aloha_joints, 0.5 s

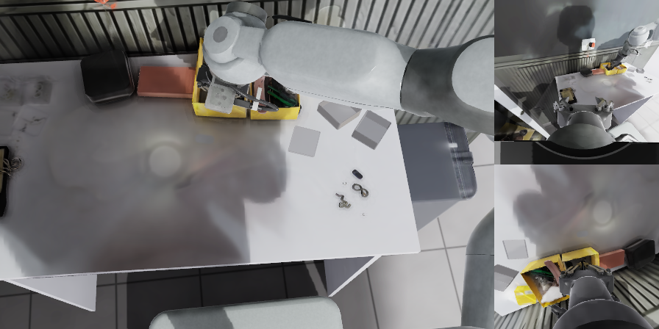R joints 39 75 -92 76 -2 8 -52, 616 14 27, 31 10 -95, 25 95 18, 7. L joints 133 -48 -112 -122 -52 35 49, 297 449 200, 75 -32 -58, -38 -93 2, 89. Camera 112 4 915, 36 -3 -93, -9 -100 0
[2.330, -0.838, -1.955, -2.138, -0.911, 0.619, 0.856, 1.00, 0.684, 1.307, -1.599, 1.320, -0.038, 0.141, -0.912, 0.07]

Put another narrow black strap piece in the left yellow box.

[2.330, -0.838, -1.955, -2.138, -0.911, 0.619, 0.856, 1.00, 0.682, 1.303, -1.595, 1.320, -0.043, 0.148, -0.915, 0.22]
